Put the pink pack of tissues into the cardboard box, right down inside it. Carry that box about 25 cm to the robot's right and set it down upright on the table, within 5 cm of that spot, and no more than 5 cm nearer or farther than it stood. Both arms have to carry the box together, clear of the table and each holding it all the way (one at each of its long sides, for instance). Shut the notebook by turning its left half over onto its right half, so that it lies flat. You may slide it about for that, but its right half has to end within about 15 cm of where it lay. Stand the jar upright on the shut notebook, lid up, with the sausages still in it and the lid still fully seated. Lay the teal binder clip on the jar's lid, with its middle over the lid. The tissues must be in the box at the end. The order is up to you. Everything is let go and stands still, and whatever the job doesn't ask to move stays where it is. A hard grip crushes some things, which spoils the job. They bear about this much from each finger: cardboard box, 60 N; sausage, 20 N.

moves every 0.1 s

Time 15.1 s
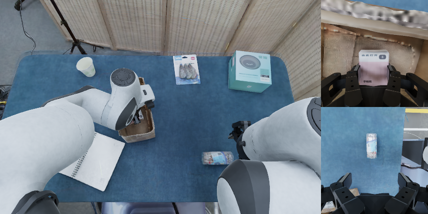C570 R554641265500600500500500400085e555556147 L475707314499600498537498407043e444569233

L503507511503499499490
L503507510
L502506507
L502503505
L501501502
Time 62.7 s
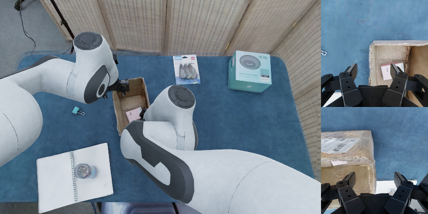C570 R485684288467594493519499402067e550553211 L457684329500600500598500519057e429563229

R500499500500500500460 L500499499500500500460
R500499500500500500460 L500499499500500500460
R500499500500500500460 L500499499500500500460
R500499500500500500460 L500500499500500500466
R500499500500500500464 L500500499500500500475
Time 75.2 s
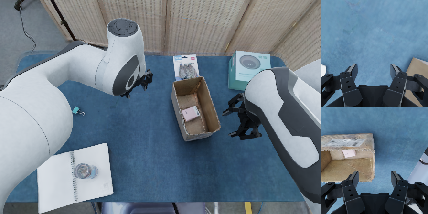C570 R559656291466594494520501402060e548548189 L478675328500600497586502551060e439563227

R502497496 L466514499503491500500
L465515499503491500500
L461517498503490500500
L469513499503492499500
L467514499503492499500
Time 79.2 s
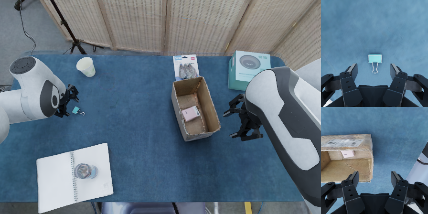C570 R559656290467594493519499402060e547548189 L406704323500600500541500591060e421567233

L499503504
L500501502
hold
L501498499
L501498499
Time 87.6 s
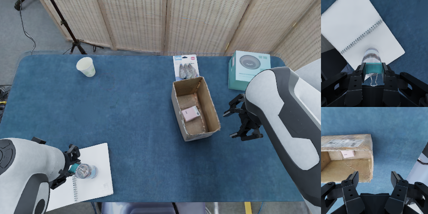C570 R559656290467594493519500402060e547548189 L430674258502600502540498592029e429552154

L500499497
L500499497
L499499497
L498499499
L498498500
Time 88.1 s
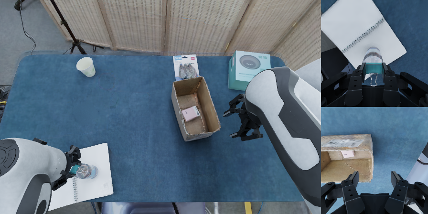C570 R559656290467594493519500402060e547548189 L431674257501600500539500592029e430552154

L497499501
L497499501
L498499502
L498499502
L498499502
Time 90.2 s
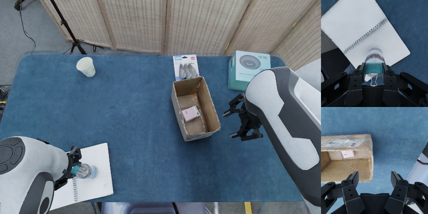C570 R559656290467594493519500402060e547548189 L430677256499600497539503592029e430551157

L503514500503500499490
L503512500503500499490
L503509500503500499490
L503506501503500499490
L503505501503500499490
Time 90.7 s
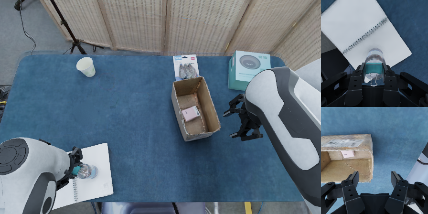C570 R559656290467594493519500402060e547548189 L430680256499600498539502592029e430550160

L503504501503500499490
L503504500
L503503499
L503501499
L503500500
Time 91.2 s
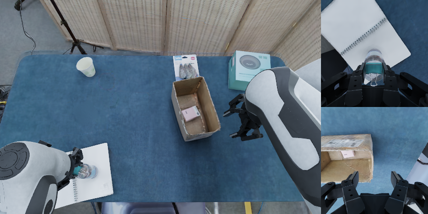C570 R559656290467594493519500402060e547548189 L430681256499600500539500592029e430550160

L503499500
L502499500
L502499500
hold
L501499500500501500531
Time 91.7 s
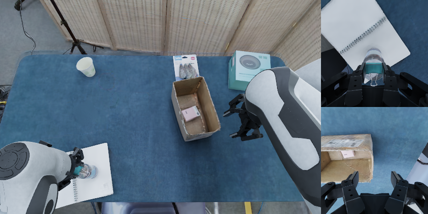C570 R559656290467594493519500402060e547548189 L431681256500600500539500592029e430550160

L500499500500501500531
L499499500500501500531
L499499500500500500523
L499499500500500500515
L499499500500500500506
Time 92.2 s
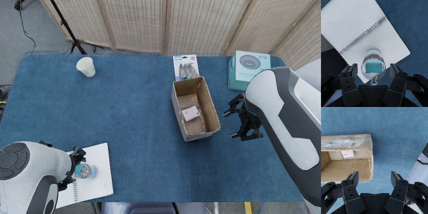C570 R559656290467594493519500402060e547548189 L431681256500600500539500592060e430551159

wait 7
L499492499
L499484500
L496474500
L494465502
L488457505
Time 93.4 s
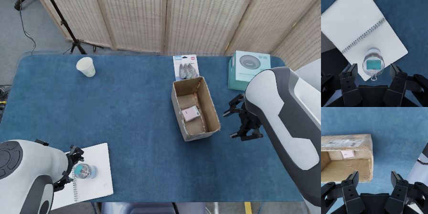C570 R559656290467594493519500402060e547548189 L431675257500600500540500592060e430552154

L483452507
L478451508
L475453509
L473457509
L471460509
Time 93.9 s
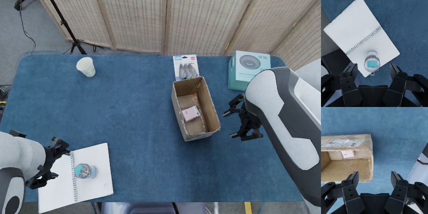C570 R559656290467594493519500402060e547548189 L425658260502600502539497592060e431555146

L477473506498500503500
L482484503498500503500
L488494501498501503500
L491498499497501503500
L491499498497500503500
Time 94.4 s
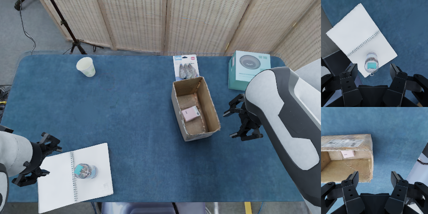C570 R559656290467594493519500402060e547548189 L422653261502600502540497592060e432556145

L492499499497500503500
L493498500498500502500
L495499501
L497500501
L499501501
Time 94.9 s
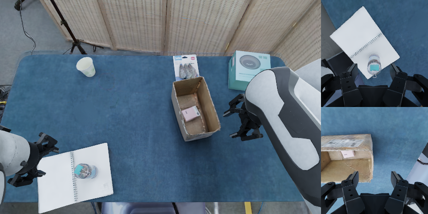C570 R559656290467594493519500402060e547548189 L420653261500600500540499592060e432556146

hold
hold
hold
hold
hold
hold
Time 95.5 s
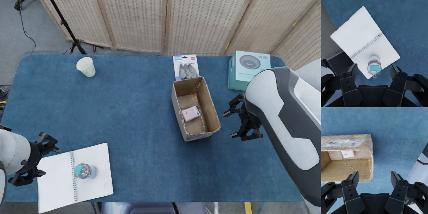C570 R559656290467594493519500402060e547548189 L419653261500600500540500592060e432555147

hold
hold
hold
hold
hold
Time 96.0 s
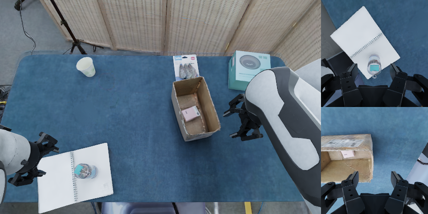C570 R559656290467594493519500402060e547548189 L419653261500600500540500592060e432555147

hold
hold
hold
hold
hold
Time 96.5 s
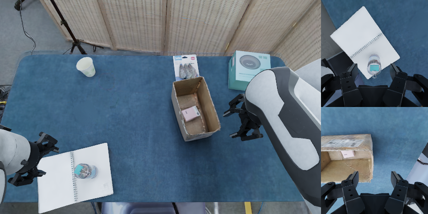C570 R559656290467594493519500402060e547548189 L419653261500600500540500592060e432555147

done
